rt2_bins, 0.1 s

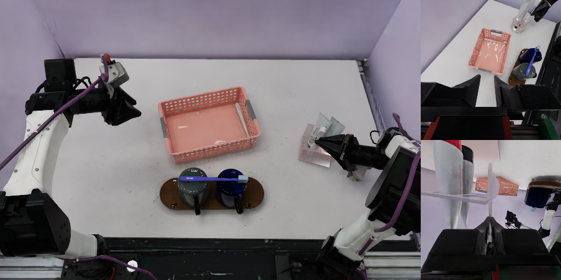R 317 -308 132, 47 72 -51, -87 47 -13, 6. L 351 204 265, 43 -80 -41, -88 -47 0, 34. Camera -167 0 952, 52 1 -86, 0 -100 -1

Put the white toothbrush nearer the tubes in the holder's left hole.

0 128 128 128 128 128 128 255 128 128 128 128 128 128 155
